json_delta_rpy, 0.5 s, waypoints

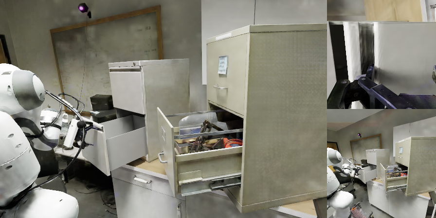R 459 323 274, 85 -24 -47, -45 13 -88, 83. Camera -174 -568 662, 81 54 -24, 54 -84 -6

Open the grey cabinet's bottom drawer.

{"arm": {"position": {"x": -32.7, "y": 5.7, "z": -30.1}, "rotation": {"roll": -0.2, "pitch": 3.2, "yaw": 0.2}}}
